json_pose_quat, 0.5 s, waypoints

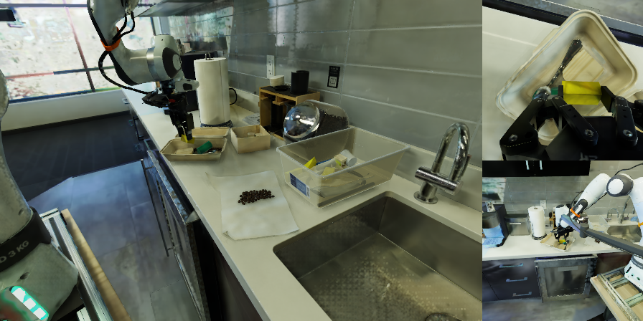R 532 353 80, 4 -5 -100, 6 100 -5, 59. Camera 82 -434 418, 61 65 -46, 71 -70 -5
{"arm": {"position": [0.532, 0.353, 0.080], "rotation": [0.023, 0.030, 0.999, -0.026], "gripper": 0.059}}

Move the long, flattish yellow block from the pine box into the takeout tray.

{"arm": {"position": [0.531, 0.353, 0.042], "rotation": [0.023, 0.029, 0.999, -0.028], "gripper": 0.019}}
